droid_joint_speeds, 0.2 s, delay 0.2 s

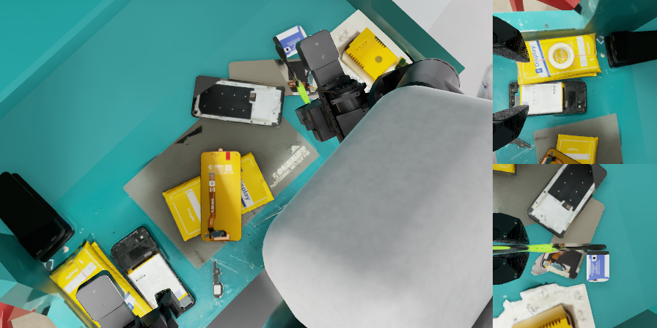R joints 14 -14 13 -115 -59 60 -54, 306 -162 47, 35 -4 -94, -12 -99 0, 9. L joints 46 47 -3 -137 74 41 51, 179 255 102, 35 0 -94, 0 -100 0, 59. Camera 136 86 1154, 13 -9 -99, -56 -83 0

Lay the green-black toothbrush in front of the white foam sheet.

[0.71, 0.46, -0.05, -0.22, 0.33, -0.92, -0.21, 1.00, 0.00, 0.00, 0.00, 0.00, 0.00, 0.00, 0.00, 0.35]
